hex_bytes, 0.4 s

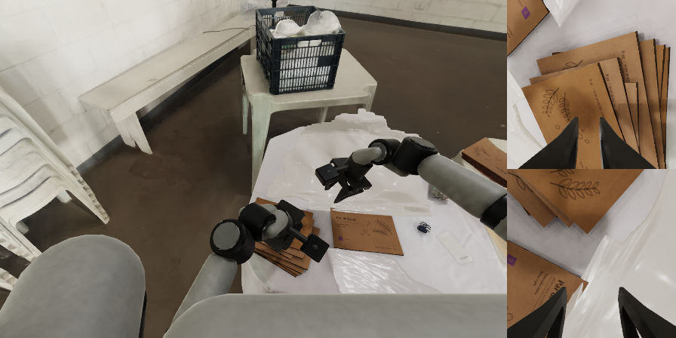R 216 548 433, -33 94 -3, -38 -10 92, 43. L 86 560 314, 35 91 22, -59 40 -70, 17. Base. Camera 630, -1 72 70, 100 1 0

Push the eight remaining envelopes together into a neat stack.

92597394D9197534DE54474F9A077A6737B1721E19800800800
